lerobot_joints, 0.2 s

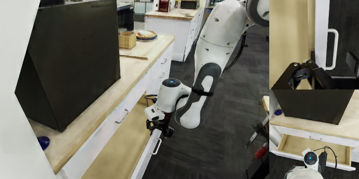R joints -11 67 3 -104 -20 177 -79, 561 -48 -200, 8 1 -100, -100 1 -8, 60. Camera 446 483 467, 35 -75 -57, -91 -42 0
{"j1.pos": -10.6, "j2.pos": 67.4, "j3.pos": 2.5, "j4.pos": -103.9, "j5.pos": -20.1, "j6.pos": 177.0, "j7.pos": -79.1, "grip.pos": 69}

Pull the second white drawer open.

{"j1.pos": -9.4, "j2.pos": 65.3, "j3.pos": 0.5, "j4.pos": -110.1, "j5.pos": -20.5, "j6.pos": 180.7, "j7.pos": -78.0, "grip.pos": 68}
